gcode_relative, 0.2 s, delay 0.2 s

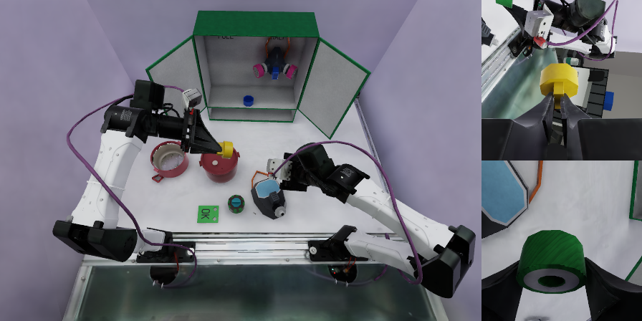R 240 -146 151, 51 39 -77, 86 -15 50, 62. L 206 100 369, 3 -95 -31, -15 -31 94, 9. Camera -107 37 850, 49 0 -87, -1 -100 0

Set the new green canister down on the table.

T1 G91 G1 X2.4 Y-16.0 Z-19.4 A-4.4 B8.2 C-6.6 S20.9
T2 G91 G1 X0.0 Y0.0 Z0.0 A0.0 B0.0 C0.0 S0.0
